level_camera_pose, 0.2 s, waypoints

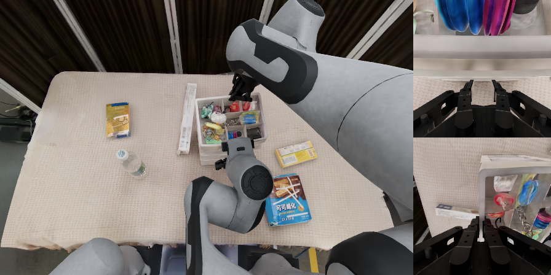R 92 610 389, -34 94 -3, 12 1 -99, 5. L 97 759 216, -4 91 41, 99 -1 12, 31. Camera 849, 1 93 37, 100 -1 0
R523653347466594497512501401005 L524690304496591541599499512031

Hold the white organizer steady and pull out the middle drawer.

R522655346466594496512500401000 L523690304495591541599500512031
